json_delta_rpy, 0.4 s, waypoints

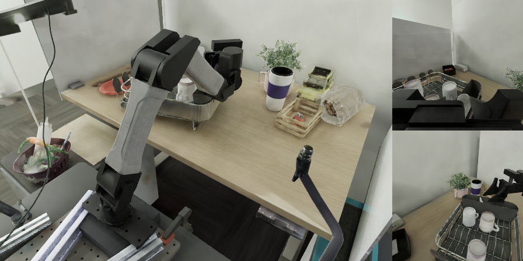R 562 77 387, 67 74 1, 74 -67 -2, 62. Camera -204 -362 784, 66 44 -61, 56 -83 1

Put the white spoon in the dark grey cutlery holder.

{"arm": {"position": {"x": -17.5, "y": -15.7, "z": 3.9}, "rotation": {"roll": 0.0, "pitch": -0.5, "yaw": 0.1}, "grip": 0.97}}
